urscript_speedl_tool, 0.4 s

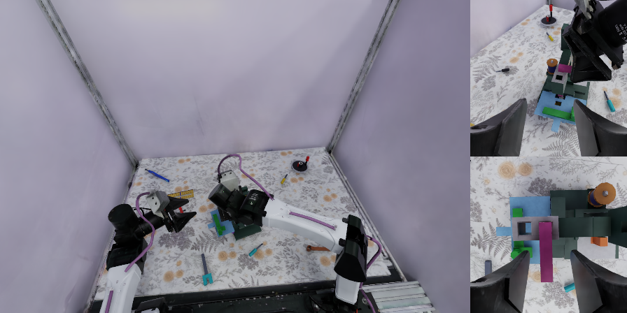R -32 681 390, -24 71 67, 94 0 34, 45. L -165 601 353, 80 4 60, 60 4 -80, 51. Camera 879, -1 72 70, 100 2 0

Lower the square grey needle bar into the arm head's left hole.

speedl(in_tool([-0.071, -0.013, -0.127, 0.00, -0.03, 0.03]), a=5) # right
rq_move(122) # right
speedl(in_tool([0.002, 0.006, -0.003, -0.01, -0.05, -0.01]), a=5) # left
rq_move(105) # left
